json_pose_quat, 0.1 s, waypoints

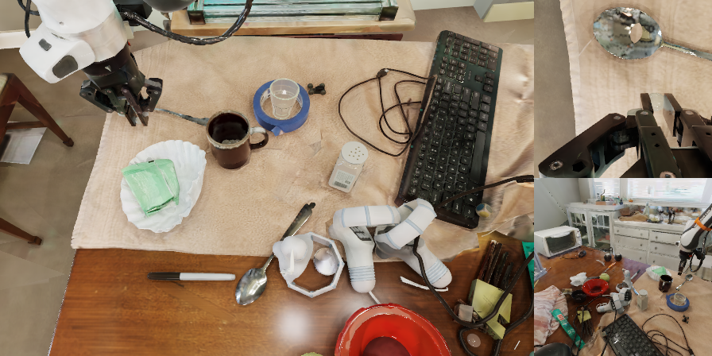R 434 -290 52, 1 1 -100, -2 100 1, 18. Camera 816 -60 556, -46 0 -89, 1 100 0
{"arm": {"position": [0.434, -0.290, 0.052], "rotation": [0.007, -0.010, 1.000, 0.004], "gripper": 0.018}}

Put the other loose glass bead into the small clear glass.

{"arm": {"position": [0.421, -0.256, 0.105], "rotation": [0.003, 0.004, 1.000, 0.001], "gripper": 0.000}}
